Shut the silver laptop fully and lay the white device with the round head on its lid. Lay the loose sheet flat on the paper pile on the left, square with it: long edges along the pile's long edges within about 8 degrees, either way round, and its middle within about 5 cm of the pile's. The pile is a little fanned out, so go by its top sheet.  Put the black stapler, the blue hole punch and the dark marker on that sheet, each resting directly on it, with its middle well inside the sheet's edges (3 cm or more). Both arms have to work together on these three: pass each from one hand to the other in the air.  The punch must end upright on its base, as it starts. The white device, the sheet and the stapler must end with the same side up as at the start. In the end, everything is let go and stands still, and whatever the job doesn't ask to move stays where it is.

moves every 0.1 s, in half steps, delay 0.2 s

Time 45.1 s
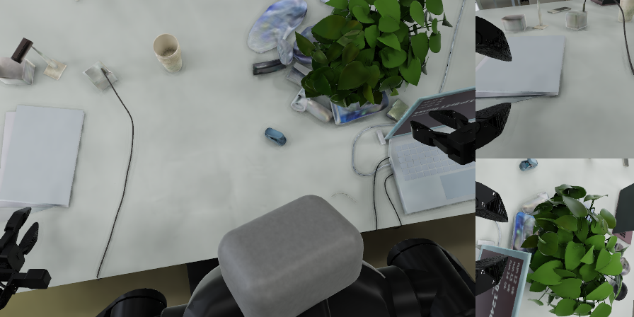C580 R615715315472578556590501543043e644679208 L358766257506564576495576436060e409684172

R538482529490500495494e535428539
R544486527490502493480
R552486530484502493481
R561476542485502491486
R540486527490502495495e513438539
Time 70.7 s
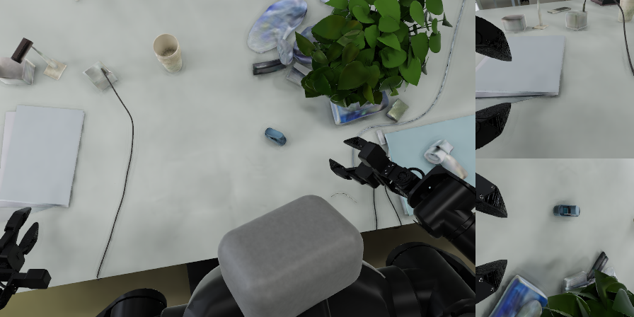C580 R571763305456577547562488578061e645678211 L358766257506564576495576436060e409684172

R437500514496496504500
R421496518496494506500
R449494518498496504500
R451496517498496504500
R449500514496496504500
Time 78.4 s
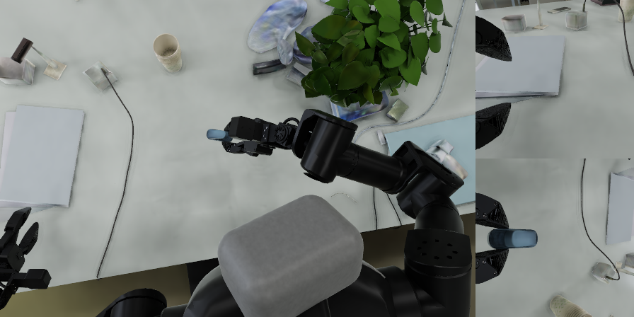C580 R492745309437576518513486598028e604702268 L358766257506564576495576436060e409684172

R478482500504494500490
R480486499504494498490
R480484501504494500490
R482486501
R486488503502496500490
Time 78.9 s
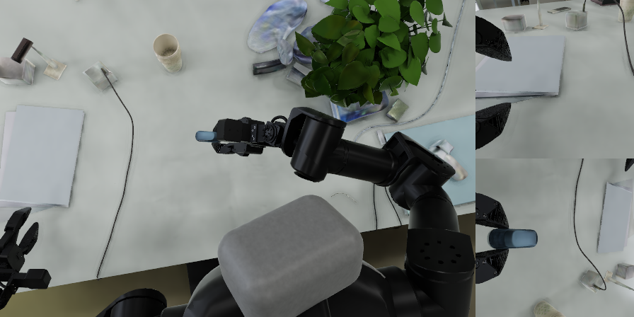C580 R487743308437576517507484599028e600700272 L358766257506564576495576436060e409684172

R486488501e493486518
R488488501502496500490
R490488503
R490490503502496500490
R492492501
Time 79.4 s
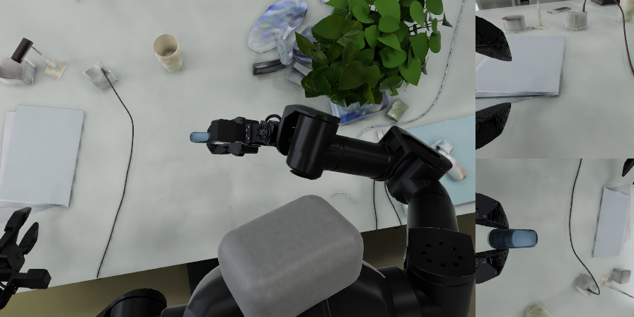C580 R484741308437576515504484599028e598698275 L358766257506564576495576436060e409684172

R496494502
R498494502
R498494502
R498494502
R498494502
R498496502
R498496500
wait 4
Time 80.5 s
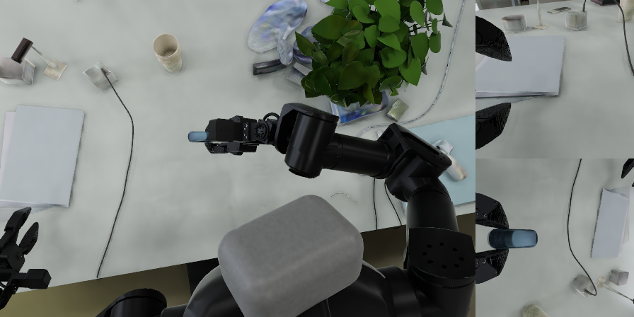C580 R482740308436576515503483599028e597697276 L358766257506564576495576436060e409684173

L501498512e500502504
L507494545502500500500e497506512
L517486593506502500500e494512524
L532476637508504499500e493518538
L550462670510502497500e491520549
L573452690509502491500e490520555
L605446692505504482500e489518565
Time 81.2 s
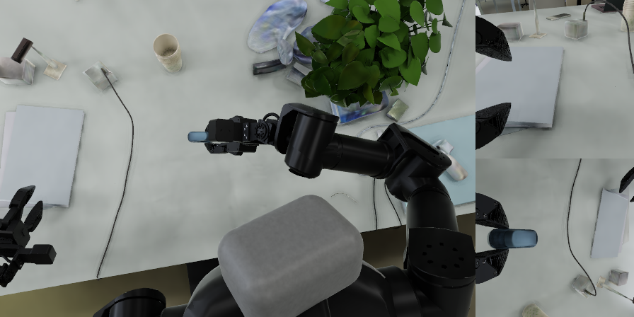C580 R482740308436576515503483599028e597697276 L362763277506562578497579438060e408686178

L631436686500506476500e489514571
L663434666492510469500e489510573
L691436638484516465500e489504575
L714442597477522462500e489496575
L729448552467528462500e489490571
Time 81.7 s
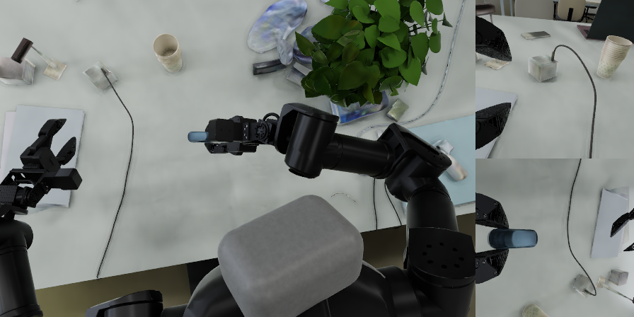C580 R482740308436576515503483599028e597697276 L391750320520561577513576436060e406690194

L730454506458534463500e489486565
L717456465456538469500e490482559
L693462433456538475500e490480551
L662466415457536479500e491480543
L624472413461532485500e493482536
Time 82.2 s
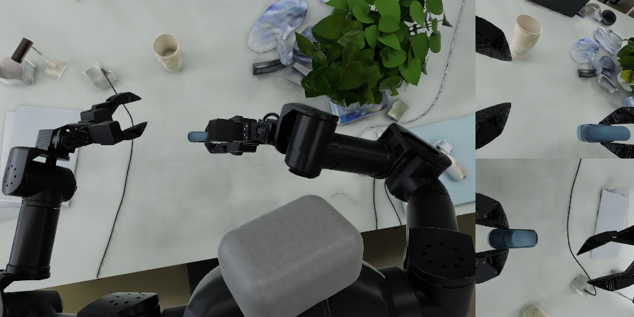C580 R482740308436576515503483599028e597697276 L446739324558569543514543411060e404688210

L583478428470526492500e494486526
L547484455482516495500e497490516
L517494481494506500500e498494506
L500500496
hold
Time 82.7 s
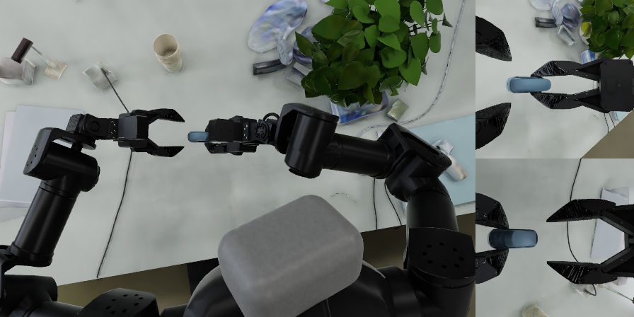C580 R482740308436576515503483599028e597697276 L470733307571569510497517402060e402685217

hold
hold
L502504500
L506508498
L510512499500500500492
L514512499500500498492
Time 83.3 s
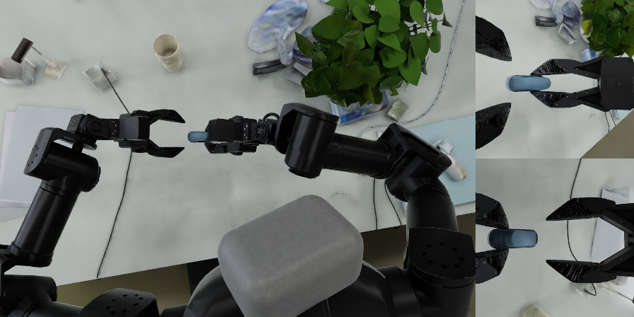C580 R482740308436576515503483599028e597697276 L470734307571570510497518402060e403685217

L514512499498500498493
L512512499
L510510501
L508506503
L508506503
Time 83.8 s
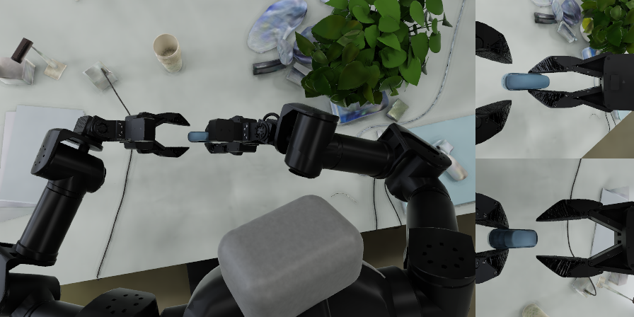C580 R482740308436576515503483599028e597697276 L473736307571570510497517401052e404686217

L508506503
L506506500
L506506502
L506506502
L508506501
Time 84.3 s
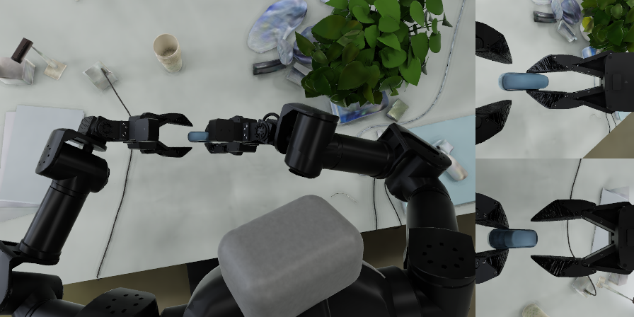C580 R482740308436576515503483599028e597697276 L474738307571570510497517402052e404687217

L506504502
L508506503
L508506503
L506506500
L506504502
